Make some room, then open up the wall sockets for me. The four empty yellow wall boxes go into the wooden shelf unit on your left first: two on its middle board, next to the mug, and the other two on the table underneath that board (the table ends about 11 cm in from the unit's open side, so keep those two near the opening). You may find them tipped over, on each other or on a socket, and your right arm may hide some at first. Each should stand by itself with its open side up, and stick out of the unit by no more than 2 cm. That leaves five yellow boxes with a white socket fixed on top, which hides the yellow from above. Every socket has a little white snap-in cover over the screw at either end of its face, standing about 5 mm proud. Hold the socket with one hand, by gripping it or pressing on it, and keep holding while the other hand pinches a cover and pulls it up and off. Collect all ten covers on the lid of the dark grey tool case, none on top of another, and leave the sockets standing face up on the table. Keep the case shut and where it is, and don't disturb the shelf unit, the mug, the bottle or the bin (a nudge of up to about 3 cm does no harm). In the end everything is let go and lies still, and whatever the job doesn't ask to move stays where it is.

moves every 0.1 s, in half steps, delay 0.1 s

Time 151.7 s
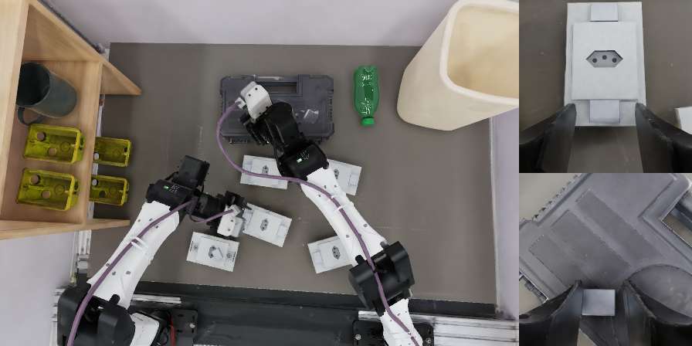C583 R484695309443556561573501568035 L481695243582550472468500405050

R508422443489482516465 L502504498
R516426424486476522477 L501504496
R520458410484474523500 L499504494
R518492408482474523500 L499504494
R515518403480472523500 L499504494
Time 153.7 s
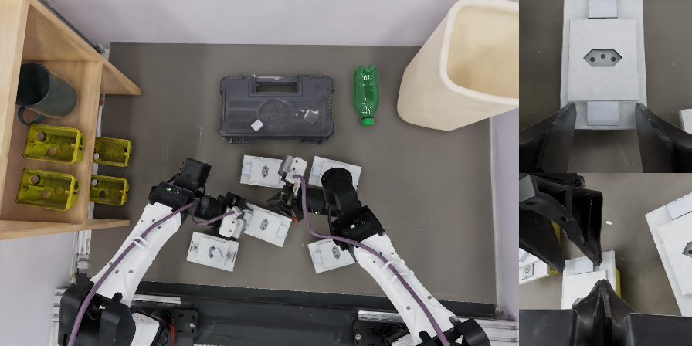C583 R493686253407534514530547583000 L482698242582550472468500405050

R455522409486470524500 L499524504
R456540425484472522500 L499526504
R460550450488476520500 L500528502
R470560476490484512500 L498528502
R479570482489490506500 L498528502
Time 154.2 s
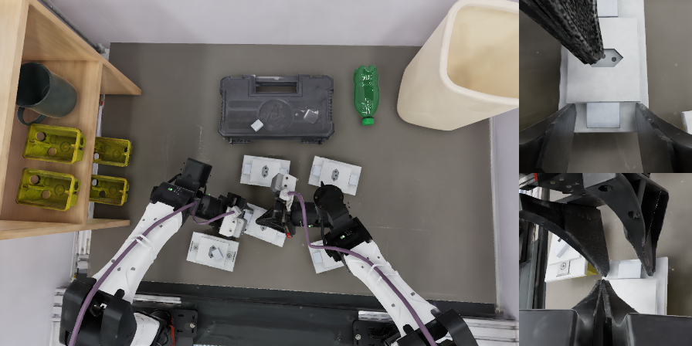C583 R486689242403523501514553584000 L482699242583548472468500405050

R486550485491492503500 L488532500500500510500
R490534486494492501500 L480538498499500518500
R499548486489496494500 L480538498501502518500
R505568485482500487500 L480536498501502518500
R509584483477504480500 L480536500501502518500
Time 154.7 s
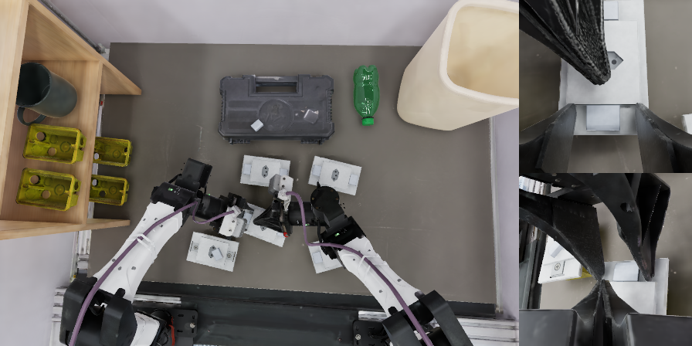C583 R485692242402520500511554584000 L483699242584547472468500405050

R513598484472508475500 L481536503501502516500
R520618477467510470500 L481536503501502518460
R526630470462510465500 L481536503501502518460
R522614469467506470500 L481534503501500516460
R517596473472504475500 L481534503503500517475
